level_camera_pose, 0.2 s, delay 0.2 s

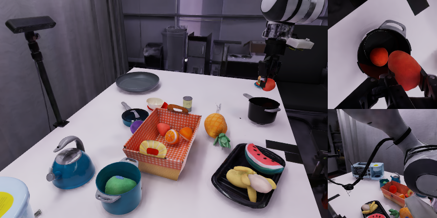R 397 343 789, -10 98 -19, -78 -19 -59, 36. Camera 511, 0 50 87, 100 0 0
R599586447490598481422481441036

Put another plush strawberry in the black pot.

R601595451491598483419483444000
